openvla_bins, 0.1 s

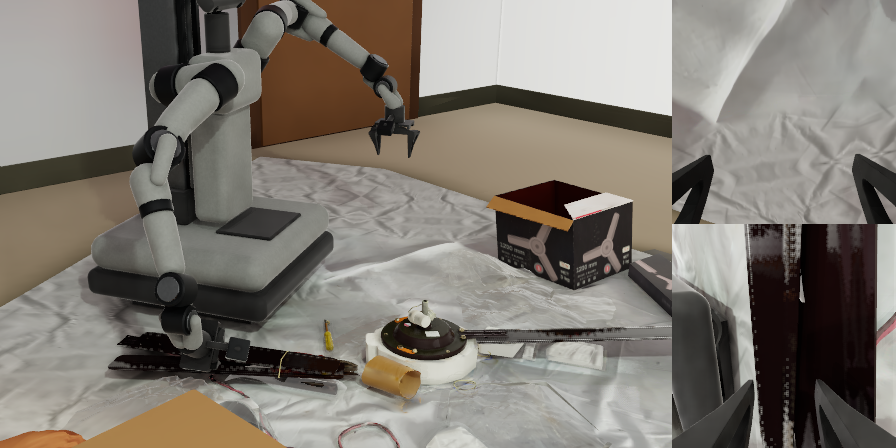R -249 270 1662, 29 33 90, -17 94 -29, 38. L 167 -207 2279, 0 94 34, -94 -11 33, 89. Camera 896, 0 -94 -34

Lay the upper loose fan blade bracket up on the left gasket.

128 129 129 128 128 128 109 128 128 128 128 128 128 252
